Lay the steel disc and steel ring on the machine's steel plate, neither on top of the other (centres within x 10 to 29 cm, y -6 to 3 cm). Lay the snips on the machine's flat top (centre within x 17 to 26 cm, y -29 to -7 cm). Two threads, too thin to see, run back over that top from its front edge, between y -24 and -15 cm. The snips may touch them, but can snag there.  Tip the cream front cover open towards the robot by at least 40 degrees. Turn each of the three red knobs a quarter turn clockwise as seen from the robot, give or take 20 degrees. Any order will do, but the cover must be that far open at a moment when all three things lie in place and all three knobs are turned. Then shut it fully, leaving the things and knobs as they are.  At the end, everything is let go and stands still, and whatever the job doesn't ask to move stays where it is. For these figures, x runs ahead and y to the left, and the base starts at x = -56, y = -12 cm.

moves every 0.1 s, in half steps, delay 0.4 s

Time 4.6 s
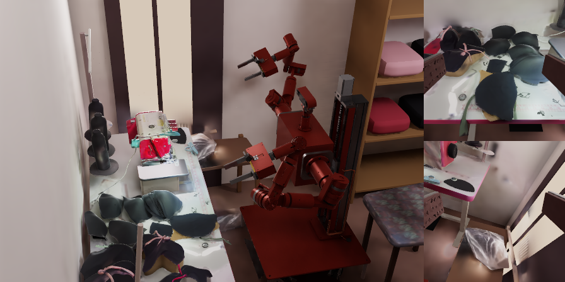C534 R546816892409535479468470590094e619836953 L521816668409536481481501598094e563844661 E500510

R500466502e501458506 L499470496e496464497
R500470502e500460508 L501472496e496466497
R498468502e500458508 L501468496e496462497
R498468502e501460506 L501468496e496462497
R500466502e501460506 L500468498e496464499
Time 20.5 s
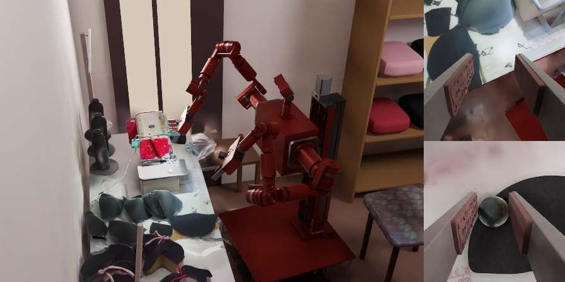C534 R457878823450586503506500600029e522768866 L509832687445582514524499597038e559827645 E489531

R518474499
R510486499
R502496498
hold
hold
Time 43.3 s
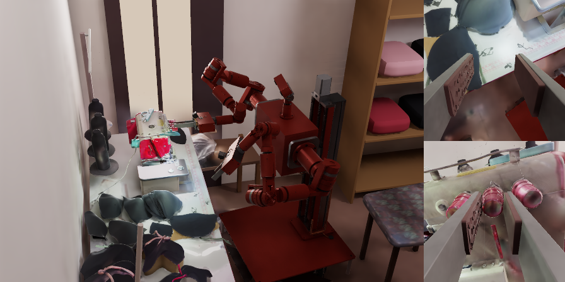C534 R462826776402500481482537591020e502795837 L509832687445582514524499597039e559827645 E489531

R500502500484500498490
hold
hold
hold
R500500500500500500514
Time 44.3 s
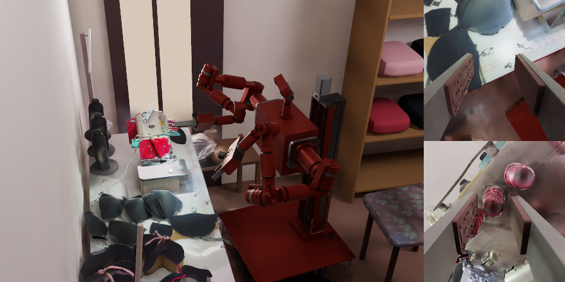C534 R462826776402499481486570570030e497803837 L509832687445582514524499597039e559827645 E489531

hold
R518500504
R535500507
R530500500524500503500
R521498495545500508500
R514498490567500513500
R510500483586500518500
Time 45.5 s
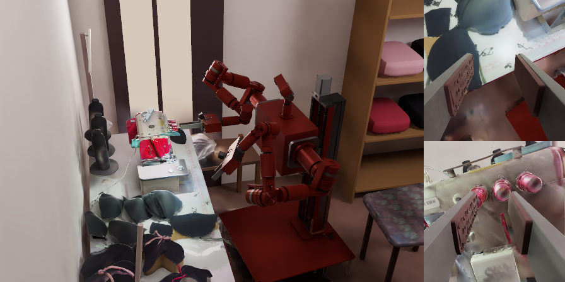C534 R469826773402500480480507598029e507793831 L509832687445582514524499597039e559827645 E488531

R502498488555500512500
R493498491535500507500
R487498494518500503500e485510504
R492500499506500501500e481512503
hold
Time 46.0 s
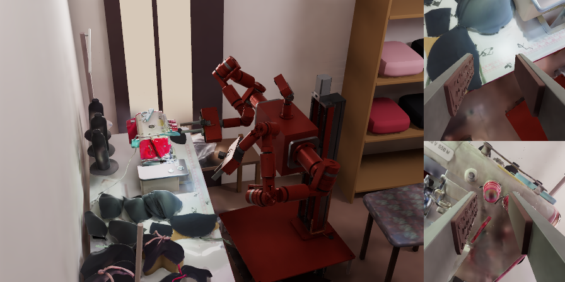C534 R470826769402500480485435575029e517786829 L509832687445582514524499597039e559827645 E488531

hold
hold
R486500498
R474500496502500500500
R476500497
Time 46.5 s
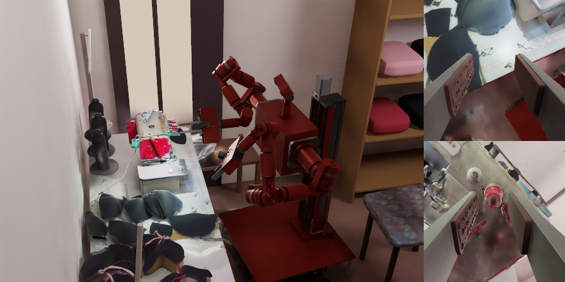C534 R469826768402500480486429569029e516786829 L509832687445582514524499597039e559827645 E488531

R478500497e475518509
R488500498500500500481e477516505
R498502502500500500481
R500502500500500500490
R500500500500500500490
R500500500500500500490
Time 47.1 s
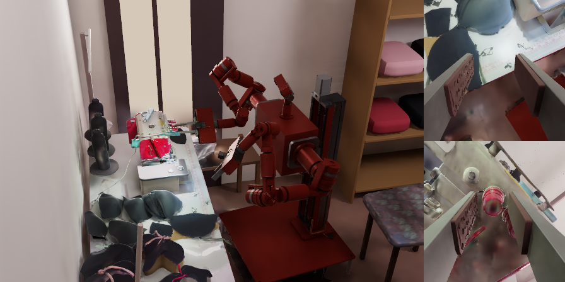C534 R463826767402500480486429569020e513788830 L509832687445582514524499597039e559827645 E488531

R500500500482500497490
R500500500463500493490
R500500500439500487490
R500500500421500485490
R500500500416500482490
R500502502412500482490e459550504
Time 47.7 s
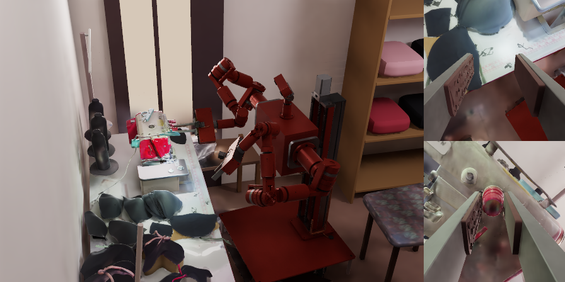C534 R463826767402500480484440578020e510791831 L509832687445582514524499597039e559827645 E488531

R500502500412500482490e461554503
R498502500412500482490
R500502500423500485490
R500502500435500487490
R500502500455500490490
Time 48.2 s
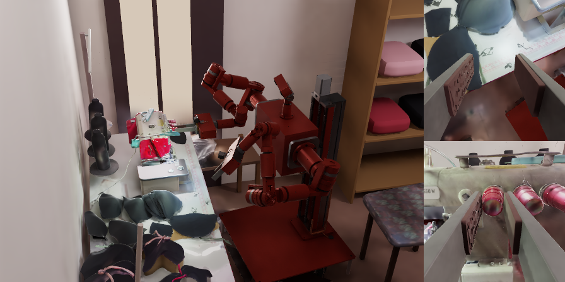C534 R463826767402500480481520596020e502801831 L509832687445582514524499597039e559827645 E488531

R500500500471500494490
R500500500484500498490
hold
hold
hold
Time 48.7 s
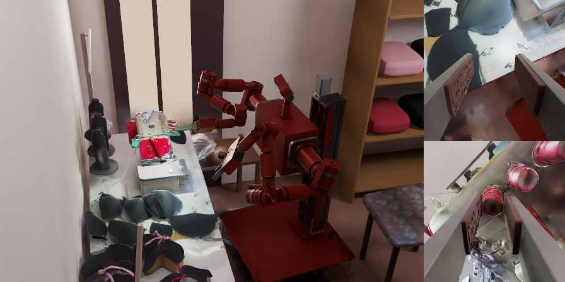C534 R463826767402500480486569571020e497810831 L509832687445582514524499597039e559827645 E488531

R500500500500500500514
R500500500500500500509
hold
hold
hold
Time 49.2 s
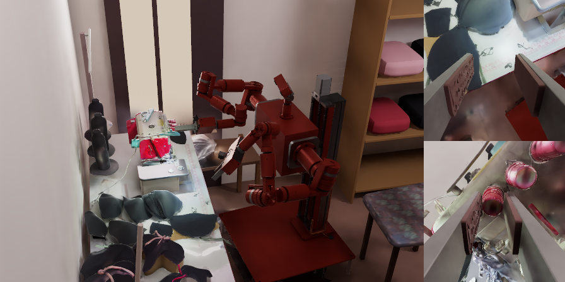C534 R463826767402500480486570570028e497811831 L509832687445582514524499597039e559827645 E488531

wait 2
R520500505
R541500508
R540508504511496493505
R532516502522492489505
R516528498537488481515
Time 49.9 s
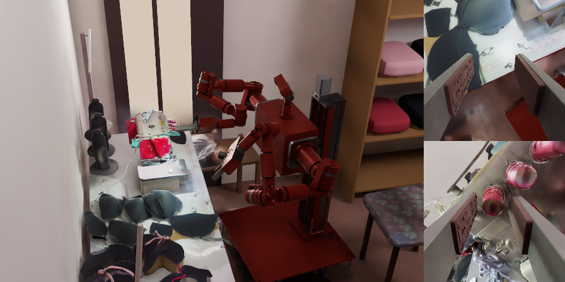C534 R465826768402499481486570570029e497810831 L509832687445582514524499597039e559827645 E488531

R505538493550486473513
R503540494553486469516e496470532
R503540494553484469513e498470528
R501540496553484471517
R499542496551486471513
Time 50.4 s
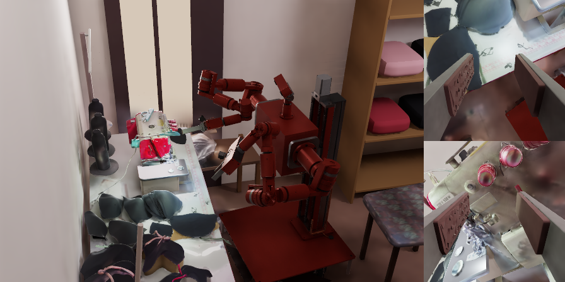C534 R472833768405520475488550586047e498808832 L509832687445582514524499597039e559827645 E488531

R491546493544488474512
R483552492537488479509
R479542493520494489500
R477530495
R486514498
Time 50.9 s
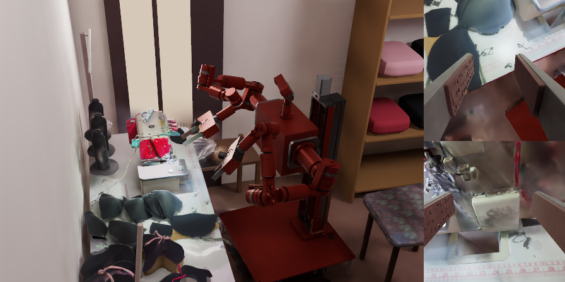C534 R471844766419556482483507598079e497804836 L509832687445582514524499597039e559827645 E488531

R496504499
hold
hold
hold
R488506500
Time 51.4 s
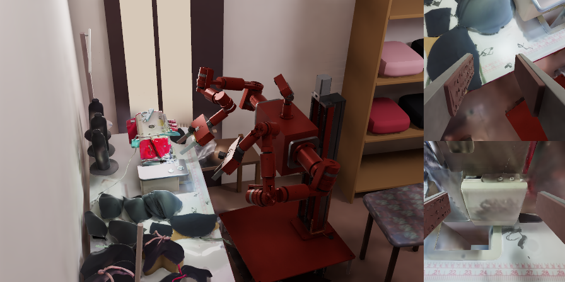C534 R468851765423562485480500598081e496807835 L509832687445582514524499597039e559827645 E488531

R474514498
R474516498
R480516497
R484514498
R484512498
R490506499498500500486
R498502500498500500486
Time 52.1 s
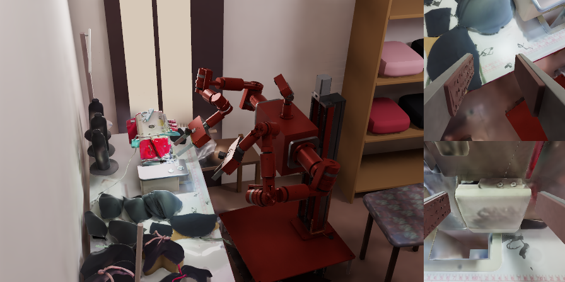C534 R463854764423562484480500598081e494809836 L509832687445582514524499597039e559827645 E488531

R500500500500500500492
R500500500500500500492
R500500500500500500492
R520500505498500514490
R539502508494500527490
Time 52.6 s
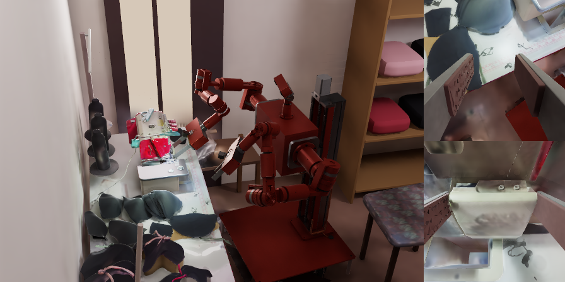C534 R461856764423562484480500598075e494811836 L509832687445582514524499597039e559827645 E488531

R545506508493500533490
R549512509493500535490
R549520507493500535490
R549526507493498535490
R540528506494498529490
R532528505495500523490
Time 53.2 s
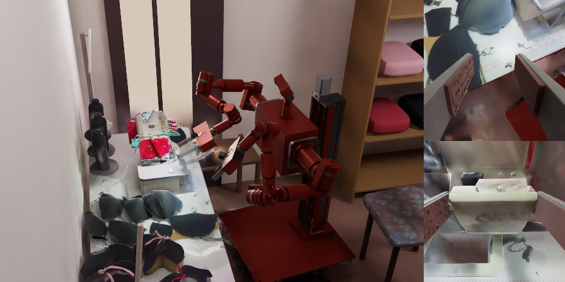C534 R469856765410539482480500598075e497812829 L509832687445582514524499597039e559827645 E488531

R518516503496500512490
R506506499
hold
hold
R486490496502500486490
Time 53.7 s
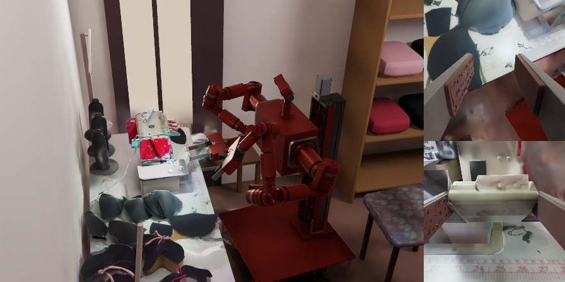C534 R478862767403515480480500598075e504818817 L509832687445582514524499597039e559827645 E488531

R473478494506500473490
R461476492507500469490
R454476494505500466490
R453480491507500465490
R451486491507500465490
R458492494506500473490
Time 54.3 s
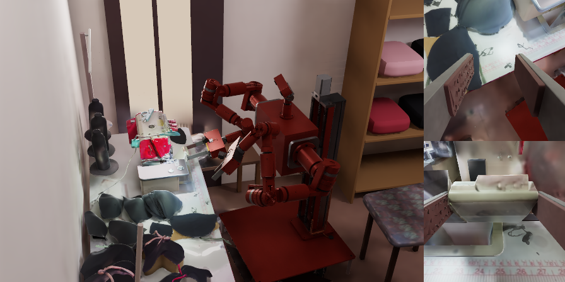C534 R474858766407532481480500598075e500814824 L509832687445582514524499597039e559827645 E488531

R466496495503500478490
R474500496502500486490
R482500497501500492490
R492500499
hold
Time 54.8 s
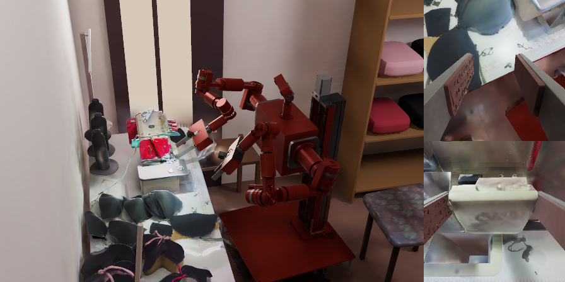C534 R463856764421559483480501598075e494810836 L509832687445582514524499597039e559827645 E488531

hold
hold
R498498500502500500514
R498498500502500500509
hold
